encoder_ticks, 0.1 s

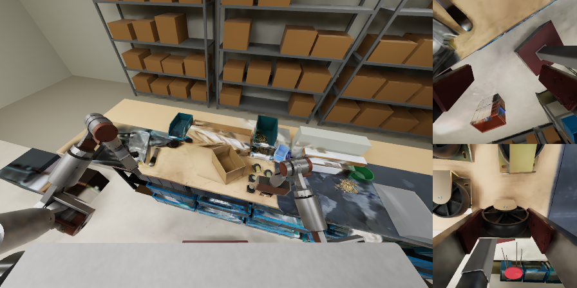R joints 114 -85 -101 -90 8 109 24, 400 -279 41, 8 -1 -100, -23 -97 -1, 51. L joints -116 -71 119 -111 -36 121 2, 465 409 199, -1 -4 -100, -69 -72 4, 84. Torso joints 364. Base. Camera 63 0 830, 67 -1 -74, 0 -100 1
3346,1084,899,1019,2142,3284,2327,51,724,1241,3400,786,1633,3424,2076,84,364,0,0,2048

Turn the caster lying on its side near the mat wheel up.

3293,1096,869,951,2109,3208,2354,9,724,1241,3400,786,1633,3424,2076,84,364,0,0,2048
